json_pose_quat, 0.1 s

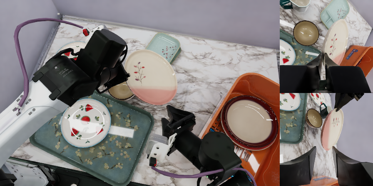R 280 -53 242, 53 78 -33, 63 -9 77, 45. L 384 98 251, 66 -8 -74, 38 -82 43, 7. Camera 141 -10 751, 35 8 -93, 21 -98 -1
{"right": {"position": [0.280, -0.053, 0.242], "rotation": [0.005, -0.462, -0.673, -0.578], "gripper": 0.045}, "left": {"position": [0.384, 0.098, 0.251], "rotation": [0.142, 0.896, 0.263, 0.328], "gripper": 0.007}}

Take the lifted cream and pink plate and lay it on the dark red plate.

{"right": {"position": [0.299, -0.036, 0.219], "rotation": [0.024, -0.469, -0.642, -0.606], "gripper": 0.046}, "left": {"position": [0.384, 0.098, 0.248], "rotation": [0.139, 0.898, 0.263, 0.324], "gripper": 0.000}}
